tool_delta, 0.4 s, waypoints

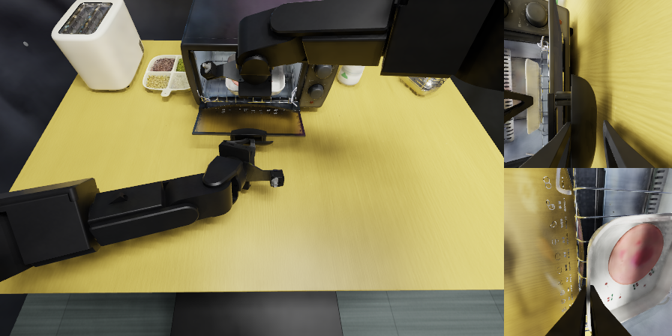R 9 368 424, 0 91 41, 1 -41 91, 4. L -1 434 308, 36 37 86, -1 92 -39, 31. Base. Camera 470, 1 87 50, 100 -1 0

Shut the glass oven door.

R501500500500500500519 L500500500500500500499
